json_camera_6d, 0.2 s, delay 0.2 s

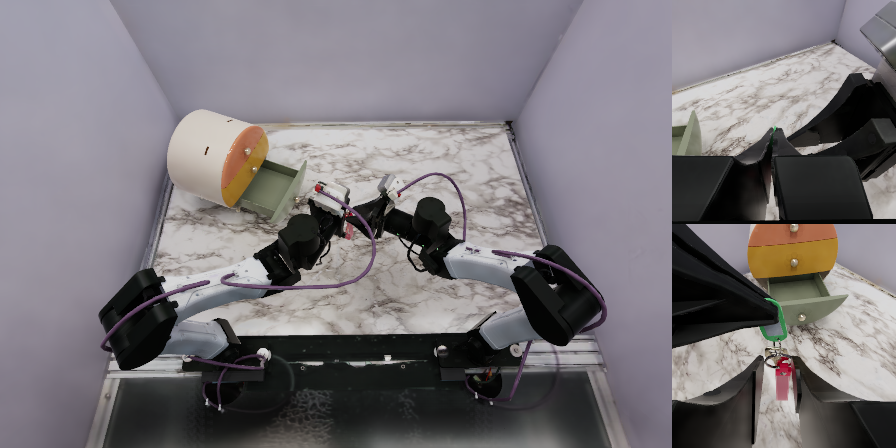R 43 -27 888, -88 -40 26, 47 -74 48, 30. L 19 -53 840, 48 -75 45, 88 42 -24, 2. Camera 954, 0 -50 -87
{"right": {"position": [0.043, -0.027, 0.888], "rotation": [-0.005, -0.545, -0.838, 0.474, -0.739, 0.478], "gripper": 0.030}, "left": {"position": [0.019, -0.053, 0.840], "rotation": [0.008, -0.508, -0.861, 0.878, 0.415, -0.237], "gripper": 0.002}}

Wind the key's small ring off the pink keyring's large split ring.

{"right": {"position": [0.040, -0.023, 0.881], "rotation": [-0.151, -0.236, -0.960, 0.394, -0.905, 0.160], "gripper": 0.020}, "left": {"position": [0.018, -0.054, 0.841], "rotation": [0.010, -0.507, -0.862, 0.880, 0.415, -0.233], "gripper": 0.000}}
